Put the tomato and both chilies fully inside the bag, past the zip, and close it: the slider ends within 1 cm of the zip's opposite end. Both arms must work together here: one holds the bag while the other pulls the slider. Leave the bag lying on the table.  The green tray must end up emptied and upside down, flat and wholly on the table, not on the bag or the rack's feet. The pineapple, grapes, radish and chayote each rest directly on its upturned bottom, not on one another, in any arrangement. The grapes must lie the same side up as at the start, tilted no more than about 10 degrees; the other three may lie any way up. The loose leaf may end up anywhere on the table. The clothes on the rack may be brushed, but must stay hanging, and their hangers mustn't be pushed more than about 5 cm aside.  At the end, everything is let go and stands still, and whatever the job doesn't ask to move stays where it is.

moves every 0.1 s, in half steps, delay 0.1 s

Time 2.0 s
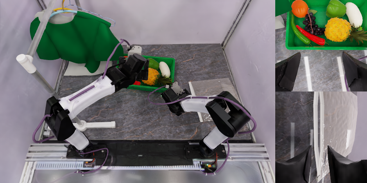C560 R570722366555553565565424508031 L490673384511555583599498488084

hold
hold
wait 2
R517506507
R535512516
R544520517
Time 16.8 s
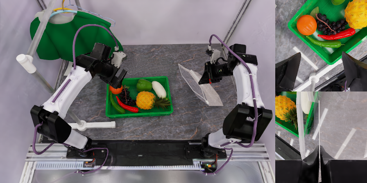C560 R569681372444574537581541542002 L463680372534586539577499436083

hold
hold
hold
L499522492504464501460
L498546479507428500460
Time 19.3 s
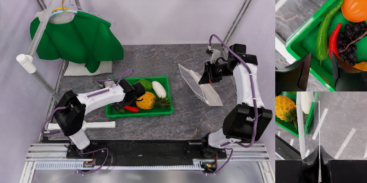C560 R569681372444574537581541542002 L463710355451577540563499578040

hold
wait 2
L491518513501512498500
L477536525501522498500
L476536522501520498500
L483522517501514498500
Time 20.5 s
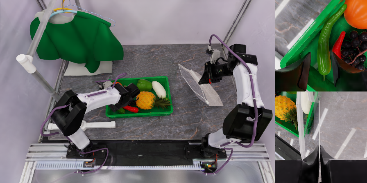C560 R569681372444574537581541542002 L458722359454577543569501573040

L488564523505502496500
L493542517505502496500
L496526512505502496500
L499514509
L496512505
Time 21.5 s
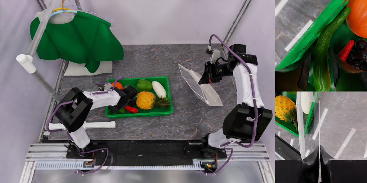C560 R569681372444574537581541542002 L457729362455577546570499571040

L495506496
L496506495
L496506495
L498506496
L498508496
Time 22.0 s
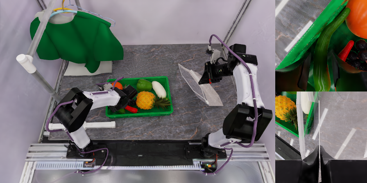C560 R569681372444574537581541542002 L456729362455576546570498571040

L498508496
L496508495
L498506496
L498506496497498498460
L498508496497498498460
L501506496497498498472
L502506494497498498474
L502506494497498498474
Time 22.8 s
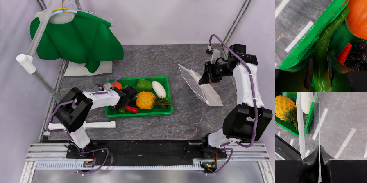C560 R569681372444574537581541542002 L456729362455576546570499571026

L502506494497498498474
L502458494496498495490
L502412494499500492490
L508368496499500487490
L511332498501500488490
L551344495504504478490
L586376483501506468490
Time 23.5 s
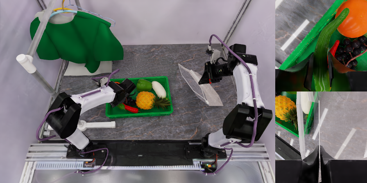C560 R569681372444574537581541542002 L458710365460577549569490572026

L630412471500510456490
L663426470503510445490
L681430475505508439490
L691432482507506436490
L695432486506506433490
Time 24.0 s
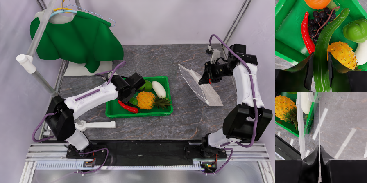C560 R569681372444574537581541542002 L483698361484583554569470566026

L701426488509506430490
L705420490511506427490
L709414491512506425490
L710410489511506424490
L712404490512508422490
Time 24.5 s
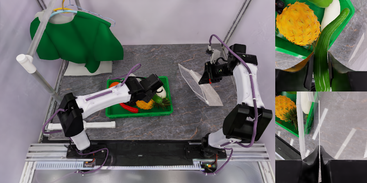C560 R569681372444574537581541542002 L516691360515580558557445561026

L712398490513508421490
L713394489513508421490
L713388486514510419490
L714382484513510418490
L657394485510510435490
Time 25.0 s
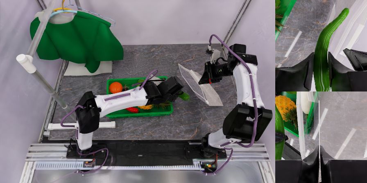C560 R569681372444574537581541542002 L550684360543565563535424554026

L601406487506508450490
L552418486505506466490
L534424487503506472490
L528432486502506477490
L526434484502506480490
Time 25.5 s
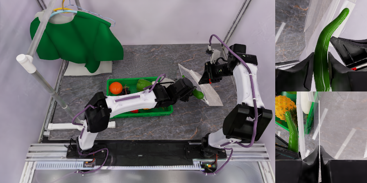C560 R569681372444574537581541542002 L560680359552557563525419553026

L523440485503506482490
L515448489502504487490
L508468489501504491490
L501484491
L496492495
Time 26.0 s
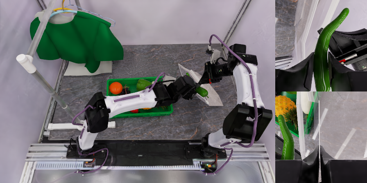C560 R569681372444574537581541542002 L564674358558552563520417552026

L494494498
L494494501
L494498501
L496504502
L497510500
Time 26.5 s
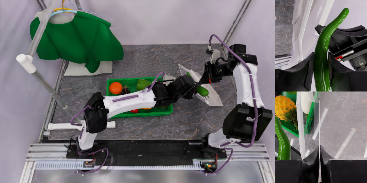C560 R569681372444574537581541542002 L563672358559551563519416551026

L497512500
L497510500
L497512500
L497510500
L500518503491508499490
L503522507483518493490
L506528509477528488490
L504526518473530486490
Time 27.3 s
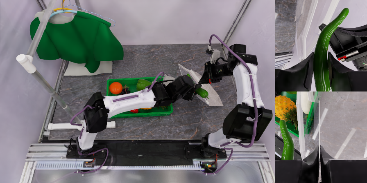C560 R569681372444574537581541542002 L563675358563554556521419555026

L505522516473532483490
L511524505476534482490
L507540497482528487490
L502556497489520495490
L495562496494512498490
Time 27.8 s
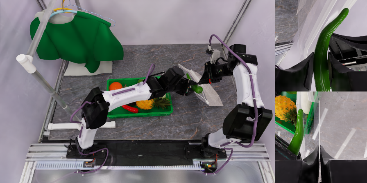C560 R569681372444574537581541542002 L562679361573555540522425562026

L488558499498508499490
L491540506
L491530506
R497498498 L504538522495508504490
R497498498 L514548535492512504490
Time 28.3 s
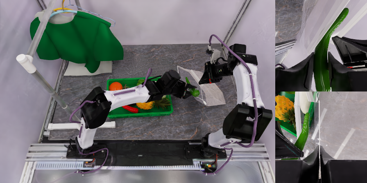C560 R570681372445575537582540542001 L561683360577552538521424562026

R497498498 L525556550492510504490
R497498498 L535566560494508505490
R497498498 L526566543496506509490
R495498496 L514566525495504511490
R494496495 L502566514495502514490
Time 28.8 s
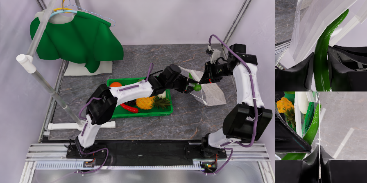C560 R570682372446575537582539541001 L566683367580549534520424562026

R492494494 L499564512495502514490
R492494494 L499566512495502514490
R492494497 L499566512495502514490
R492494497 L499564512495500514490
R492494497 L497562508494498515490
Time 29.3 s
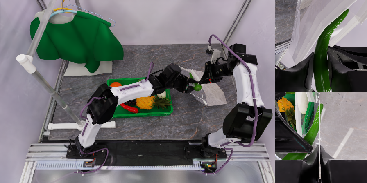C560 R571682373447576538583538541001 L567684368581549533521424561026

R489492495 L495556504492498514490
R487492493498498506499 L493544500493498513490
R487492493498498506498 L491534499495498511490
R487492493498498506498 L494520498497498508490
R489492495498498506498 L496510499
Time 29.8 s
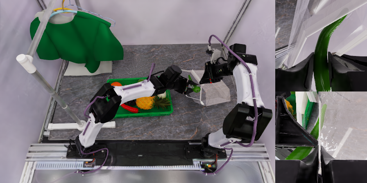C560 R571682373447576538583537542004 L566691368578554531525427563026

R489492495498498506497
R491494496
R492494497 L500494503
R492494497 L502494501
R494494498 L502494501
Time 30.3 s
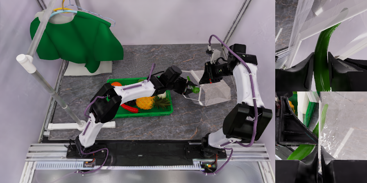C560 R570682372446575537582539542004 L565692368577556531526428564026

R496496499 L503494500
R496496499 L503494500
R497496500 L503492500
R499496502 L503494500
R500496503 L501494498
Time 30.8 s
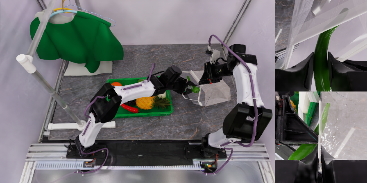C560 R570682372445575536582540542004 L565692369577556532526427564026

R500498503 L501494498
L501494498
L501496498
R502500504 L501498496
R502500504 L500498497
R502500504
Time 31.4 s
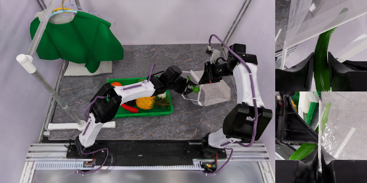C560 R570681372445575536582540542005 L566691369577555532525427563026

R502500504 L500498497
R502500504 L500498497
R502500504 L501498496
L500498497
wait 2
L497496498498500499516
L494496495500500500516
L494496495500500500515
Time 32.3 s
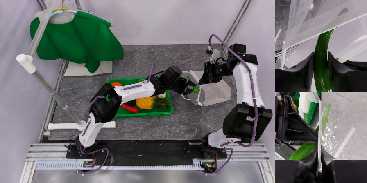C560 R569681371444575536581541542005 L565692369577555532526427563038

R502500504 L495490496
R504502505 L477462488
R504502505 L459440478
R504502505 L439414468
R508506503502502494495 L435384468503500492500
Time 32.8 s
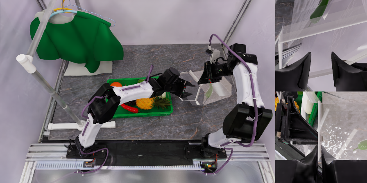C560 R567680371441572536579544542006 L560693366575558531528429565040

R516512502500502490495 L433356469503500492500
R523516502501502486495 L434338472504500491500
R523518502502502484500 L400396477498496516500
R523518502501502486500 L369462479492492539500
R523516502501502486500 L343518485488488561500
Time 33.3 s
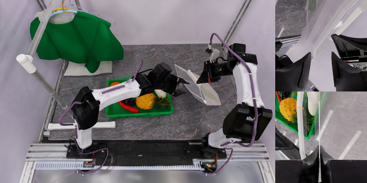C560 R566679371439571536578546542001 L546677360572562531531432567040

R522516501501502486500 L327548486486484571500
R519516501499502487500 L318562482485484578500
R514512501500502490499 L312566480486484581500
R510510500500502493499 L309564478486484581500
R506506499 L304562477486484584500
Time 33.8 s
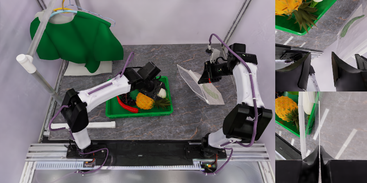C560 R569681372444574536581541542002 L517691357534590526549459577040

R500504497 L303560479486484584500
L303556479486484584500
R497498498 L318560482488486575500
L336568485490490569500
L387544492496494546500
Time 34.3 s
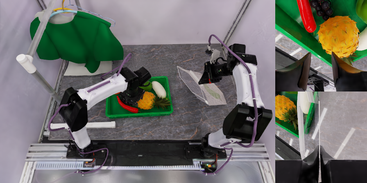C560 R569681372445575537582540542002 L487707353487598516552493585040

L433516501501498530500
L470494508505500514500
L483486510504502508500
L484486508503502507500
L485486507503500507500
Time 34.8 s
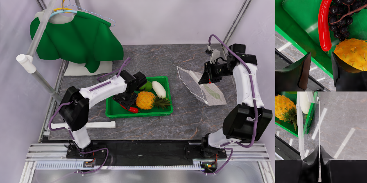C560 R569681372445575537582540542002 L480711353478596515552499585040

L488488506504500505500
L494488505
L500488507
L503488507
L505490506
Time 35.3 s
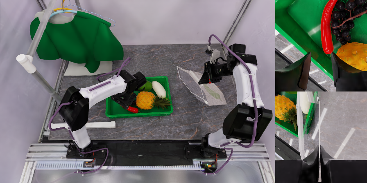C560 R569681372445575537582540542002 L478710353474595515552500585040

L505492504
L504496501
L503496500
L503496500
L503496500
hold
L503496500
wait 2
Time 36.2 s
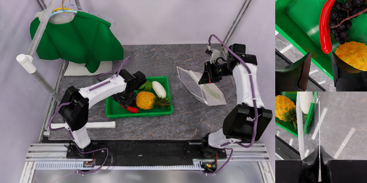C560 R569681372445575537582540542002 L478709353475595516552500585040

hold
hold
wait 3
L503520502
L505540504
L501564506
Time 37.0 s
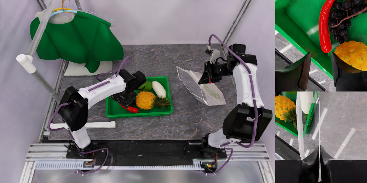C560 R569681372444575537582540542002 L479709354476596517552498585040

L493588503
L487604501495500504500
L486610505495500504500
L490588507
L492562504
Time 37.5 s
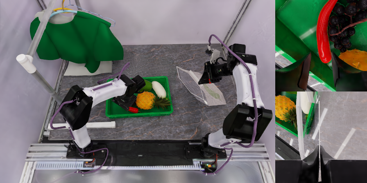C560 R569681372444575537581540542002 L477722355476596517552498586040

L494544498
L487544491
L478552482494500505500
L476554478494500505500
L480544483494500505500
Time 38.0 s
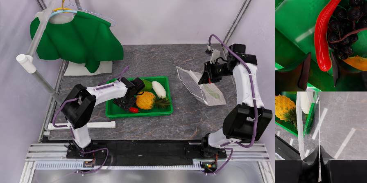C560 R569681372444575536581540542002 L477726355477596518552497585040

L484534488495500504500
L487526491
L485526489495500504500
L484526488494500505500
L485526487494500505500
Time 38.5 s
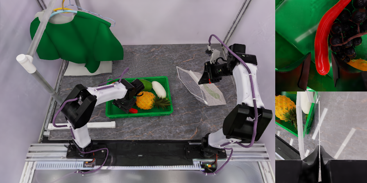C560 R569681372444575536581540542002 L477727355477596518552496585040

L487522488494500505500
L490518490494500505500
L491516489494502505500
L492514487494502505500
L492510487495502504500
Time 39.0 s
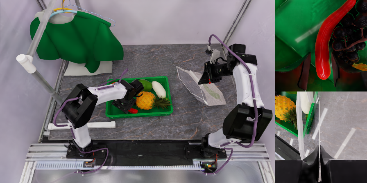C560 R569681372444575536581540542002 L476729355476595518552497586040

L495506486
L497504488
L497500490
L497500493
L497500493
L497500493
L497500493
L497500493
L497500493
L496500495
L496500495
L496500495
L496500495
L496500495499500502460
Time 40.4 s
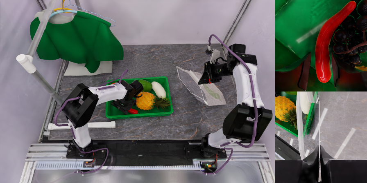C560 R569681372444575536581540542002 L475730355476595517552498586040

L496500495499500502460
L500498503502500501472
L504498505503500500478
L504498505503500500478
L504498505503500500478
L504454505
L502408504505502496490
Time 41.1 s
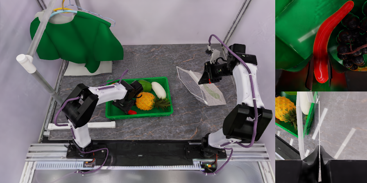C560 R569681372444575536581540542002 L475730353475596515551500586023

L513370507506502495490
L526340512511504488490
L573346518522512474490
L611368521531516461490
L644392520535520451490
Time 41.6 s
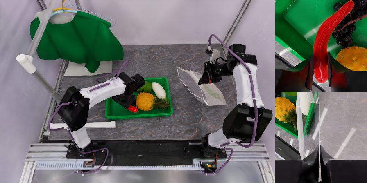C560 R569681372444575536581540542002 L480710352478596518556497583023

L666400526540522445490
L686394540544520436490
L698388550548518431490
L705386552547518428490
L707386551544518428490
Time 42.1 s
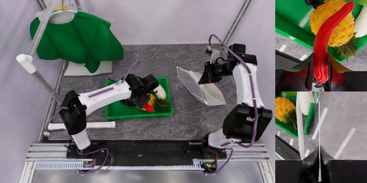C560 R569681372444575536581540542002 L506700350505594534567472569023

L708384550544518428490
L711374549544518426490
L712364548546520422490
L712356545547522421490
L710348544547524421490
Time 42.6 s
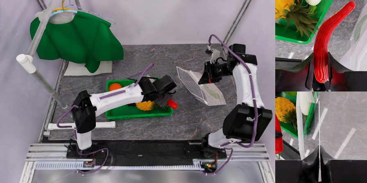C560 R569681372444575536581540542002 L536692353535582546564444553023

L710340541549524419490
L661352537539518432490
L605368532533510445490
L559380528523504458490
L541386525520500462490
